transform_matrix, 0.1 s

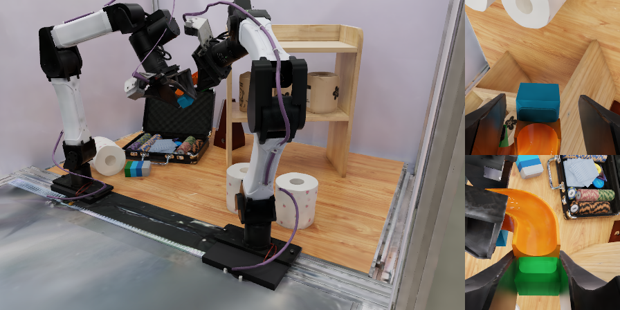R 153 -60 358, 3 88 -47, 91 17 38, 33. L 108 -27 311, 7 -47 -88, 1 88 -47, 62. Camera -668 -616 553, 80 45 -38, 49 -87 0
right matrix: -0.413 0.910 0.033 0.153 0.437 0.166 0.884 -0.060 0.799 0.379 -0.466 0.358; gripper: 0.033
left matrix: -0.997 0.006 0.074 0.108 -0.030 0.881 -0.473 -0.027 -0.068 -0.474 -0.878 0.311; gripper: 0.062

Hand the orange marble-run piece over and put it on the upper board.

right matrix: -0.409 0.912 0.032 0.154 0.452 0.172 0.875 -0.061 0.793 0.372 -0.482 0.353; gripper: 0.000
left matrix: -0.996 -0.021 0.081 0.090 -0.054 0.898 -0.436 0.005 -0.064 -0.439 -0.896 0.336
